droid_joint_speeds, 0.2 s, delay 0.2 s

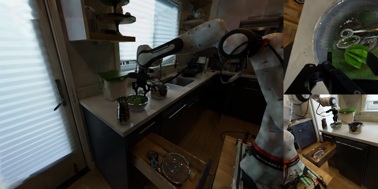R joints 4 29 1 -84 2 115 74, 708 63 114, 3 4 -100, 94 33 4, 64. Camera 172 651 443, 62 -69 -38, -74 -67 1

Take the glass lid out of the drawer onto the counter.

[-0.09, -0.43, 0.05, -0.65, 0.24, 0.23, -0.65, 0.34]
